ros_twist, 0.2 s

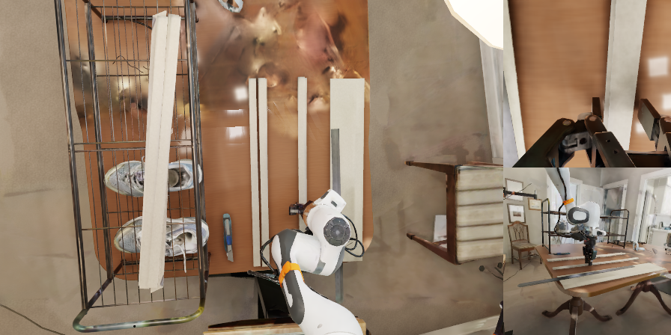R 560 -43 14, -1 -1 -100, -2 100 -1, 42. Camera 792 244 1122, -9 -9 -99, 0 -100 9

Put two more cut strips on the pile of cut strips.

twist: {linear: {x: 0.000, y: 0.000, z: 0.000}, angular: {x: 0.00, y: 0.00, z: 0.00}}
gripper: {position: 0.043}
